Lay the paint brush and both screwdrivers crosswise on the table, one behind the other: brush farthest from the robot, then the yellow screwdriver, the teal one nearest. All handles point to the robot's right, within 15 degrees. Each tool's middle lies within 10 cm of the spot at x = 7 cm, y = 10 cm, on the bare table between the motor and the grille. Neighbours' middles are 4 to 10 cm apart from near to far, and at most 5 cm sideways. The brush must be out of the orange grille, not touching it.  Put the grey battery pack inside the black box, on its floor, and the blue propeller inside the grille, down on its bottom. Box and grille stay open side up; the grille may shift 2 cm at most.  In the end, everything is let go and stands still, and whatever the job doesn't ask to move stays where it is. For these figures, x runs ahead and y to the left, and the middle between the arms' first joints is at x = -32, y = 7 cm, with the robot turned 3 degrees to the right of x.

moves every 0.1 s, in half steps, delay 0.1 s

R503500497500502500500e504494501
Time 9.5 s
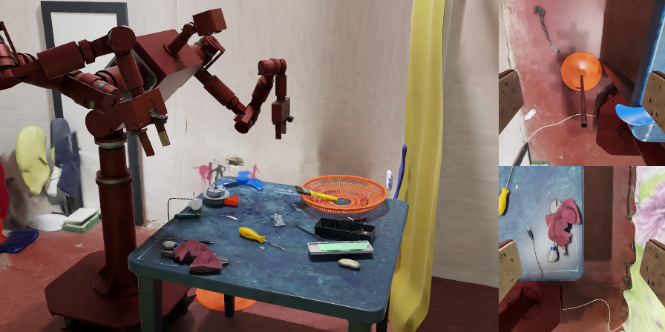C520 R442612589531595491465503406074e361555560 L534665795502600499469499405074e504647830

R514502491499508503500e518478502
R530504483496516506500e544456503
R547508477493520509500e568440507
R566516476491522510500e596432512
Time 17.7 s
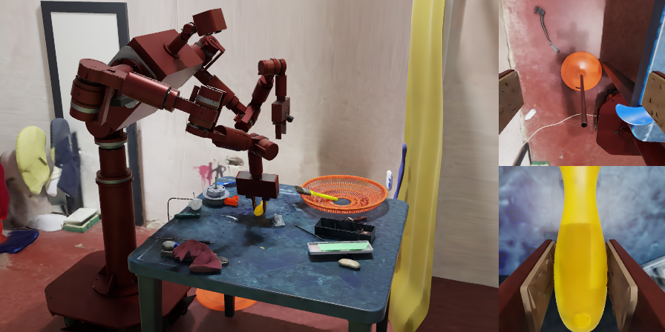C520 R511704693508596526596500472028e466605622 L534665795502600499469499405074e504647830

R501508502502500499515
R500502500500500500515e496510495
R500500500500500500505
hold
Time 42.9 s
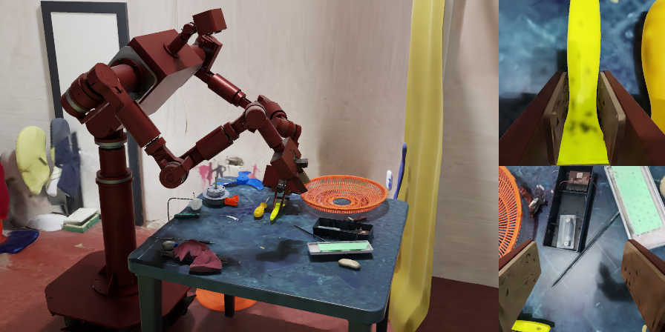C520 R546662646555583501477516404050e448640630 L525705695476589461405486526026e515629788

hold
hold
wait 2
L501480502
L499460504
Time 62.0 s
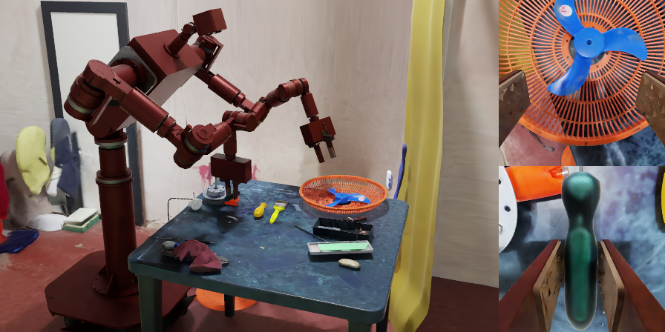C520 R487692695502600505588500452020e456628627 L575668729533590471433501426066e516635804

R520514510500488500490
R520514510502490499490
R519514510502490499490
R519516510500488500490
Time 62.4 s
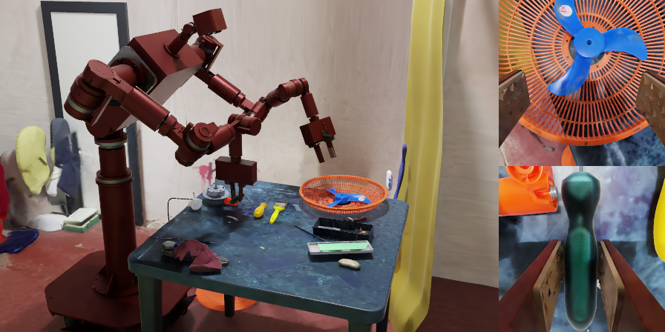C520 R491695697502600506592501460020e457627630 L575668729533590471433501426066e516635804

R519516510500488500490
R519516510502490499490
R518516508502490499490
R518518508500490500490
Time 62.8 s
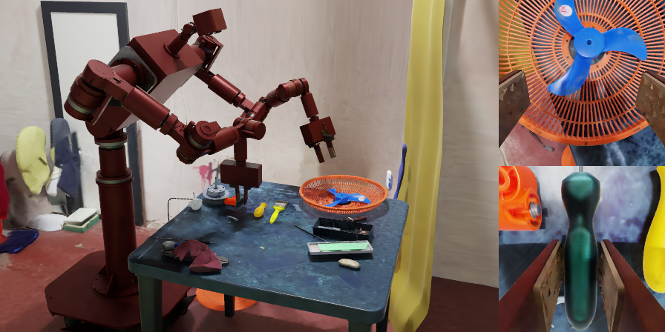C520 R495699698502600507595500469020e457627633 L575668729533590471433501426066e516635804

R511522507500494500490
R504524505
R501522502
R500518500
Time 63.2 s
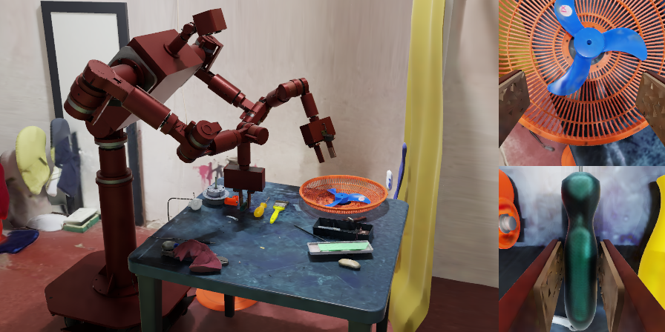C520 R497704699502600507596500471020e457627635 L575668729533590471433501426066e516635804

R500508500500498500515
R501500502500498500515
hold
hold
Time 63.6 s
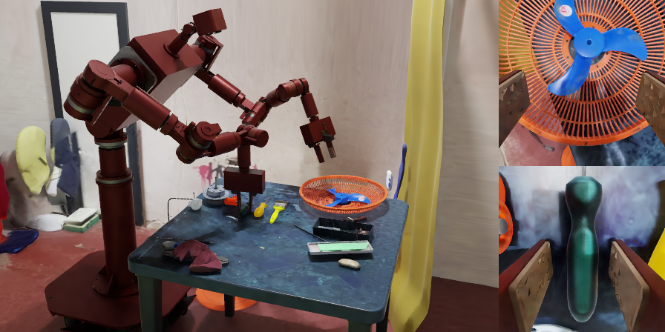C520 R497705699502600507596500472034e457628636 L575668729533590471433501426066e516635804

hold
hold
R500486500
R499470498
R494450477
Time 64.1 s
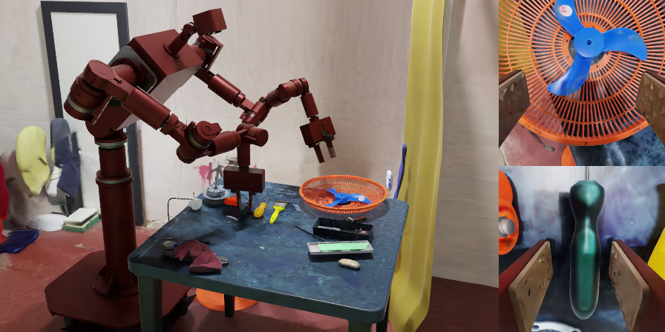C520 R497702700502600507596500473034e457627633 L575668729533590471433501426066e516635804

R489436457
R487434445500502500507
R484432444500500500507
R484432442499500498506
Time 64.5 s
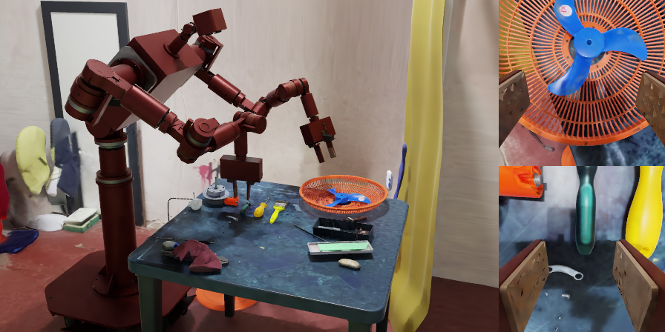C520 R494687690501600507596501473041e458623623 L575668729533590471433501426066e516635804

R485432441499500498505
R485432441500500500505
R485432441500500500505
R492462467
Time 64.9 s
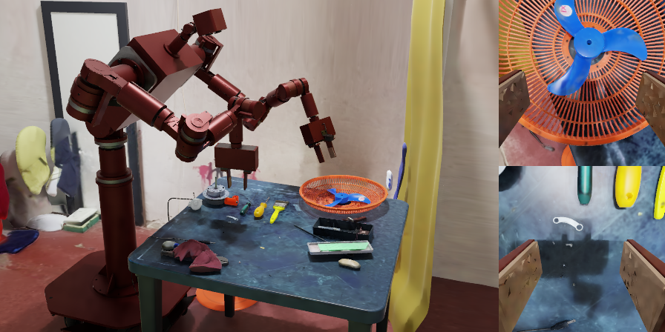C520 R490672677502600507596500473050e458618612 L575668729533590471433501426066e516635804

R499492492
hold
hold
hold
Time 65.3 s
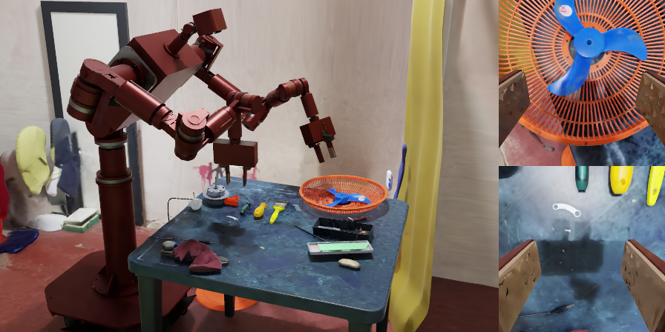C520 R491671676502600507596500472050e458616609 L575668729533590471433501426066e516635804

hold
hold
hold
hold
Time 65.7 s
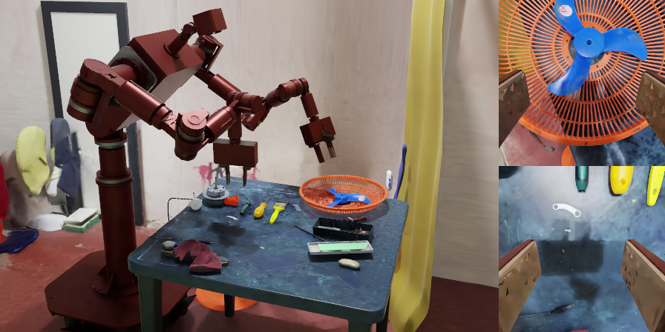C520 R491671676502600507596500472050e458616609 L575668729533590471433501426066e516635804

hold
hold
hold
hold
